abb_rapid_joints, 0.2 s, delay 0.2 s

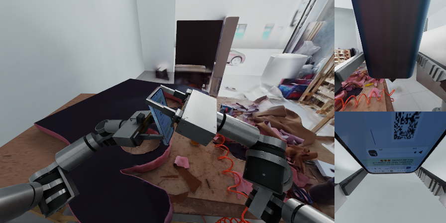R joints 145 -103 36 115 14 -43 32, 342 22 579, 32 90 29, -94 34 0, 78. L joints -127 -90 140 -81 52 -56 -96, 339 8 467, -33 -90 28, -94 34 -1, 78. Torso joints 141. Base. Camera 74 0 716, 82 0 -58, -1 -100 0
T_ROB_R: MoveAbsJ [145.3,-102.5,36.2,114.6,14.1,-42.9,32.1], vmax, fine, tool0;
T_ROB_R: g_MoveTo 78.0;
T_ROB_L: MoveAbsJ [-126.6,-90.4,139.9,-80.8,52.3,-56.2,-96.4], vmax, fine, tool0;
T_ROB_L: g_MoveTo 78.0;
Set_torso [141.0];
Set_base [0.0,0.0,0.0];

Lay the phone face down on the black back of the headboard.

T_ROB_R: g_MoveTo 36.9;
T_ROB_L: MoveAbsJ [-128.0,-89.9,139.6,-81.6,51.9,-55.7,-98.0], vmax, fine, tool0;
T_ROB_L: g_MoveTo 77.6;
Set_base [0.0,-0.1,0.0];
